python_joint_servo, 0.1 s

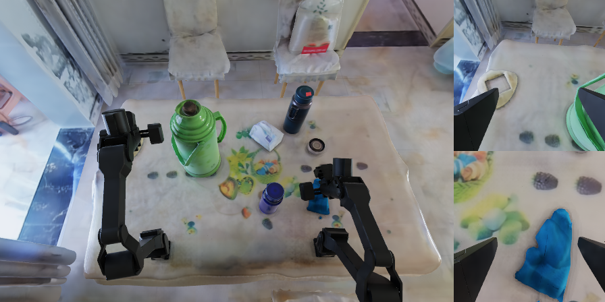R joints -4 53 34 -46 -7 -11, 211 -294 87, 41 9 -91, 16 -99 -3, 86. L joints 8 70 74 -44 -1 1, 352 354 286, 75 13 -65, 14 -99 -3, 86. Camera -105 45 976, 47 1 -88, -1 -100 -1
right.servo_j([-0.071, 0.932, 0.588, -0.811, -0.122, -0.196])
right.gripper.move(0.086)
left.servo_j([0.147, 1.230, 1.294, -0.770, -0.020, 0.022])
left.gripper.move(0.086)

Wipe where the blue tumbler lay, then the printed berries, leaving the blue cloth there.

right.servo_j([-0.168, 1.033, 0.574, -0.766, -0.064, -0.161])
